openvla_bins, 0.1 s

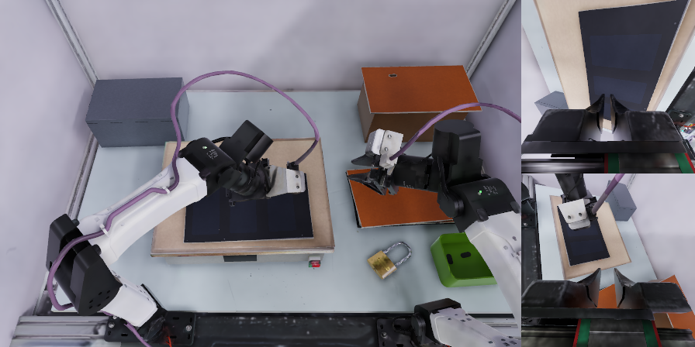R 185 -8 765, -84 -15 51, 29 -94 19, 26. L -27 39 862, 36 21 91, 5 97 -25, 10. Camera 937, -2 -54 -84

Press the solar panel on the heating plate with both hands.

124 132 130 134 136 125 55 126 125 133 118 127 129 26
